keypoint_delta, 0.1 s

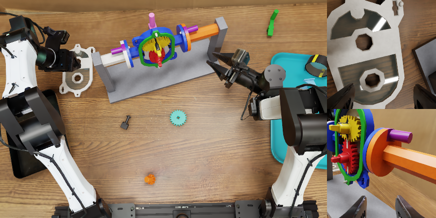R 132 745 420, -86 -6 51, 52 -14 84, 30. L -336 817 444, 29 92 28, 96 -26 -14, 58. Camera 908, -2 94 33, 100 2 0

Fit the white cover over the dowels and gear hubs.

R500500500498501497503500504 L497490512450535467435503436
